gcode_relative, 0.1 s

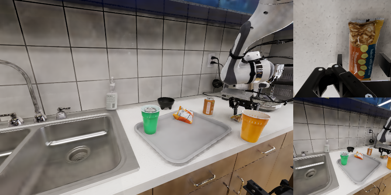R 515 -321 25, -1 -17 -99, 99 12 -3, 62. Camera 83 388 332, 91 -30 -30, -31 -95 0

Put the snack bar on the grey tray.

G91 G1 X0.0 Y0.0 Z0.0 A0.0 B0.0 C0.0 S34.9
